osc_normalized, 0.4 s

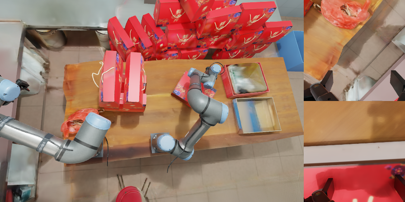R 530 -699 130, -1 0 -100, -58 -81 0, 88. L 305 568 575, 0 0 -100, -65 76 0, 88. Camera 13 -13 1515, 24 -15 -96, -6 -99 13

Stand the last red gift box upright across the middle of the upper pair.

[-0.001, 0.000, -0.032, -0.003, -0.015, 0.011, -1.00, 0.000, 0.000, 0.000, 0.000, 0.000, 0.000, -1.00]
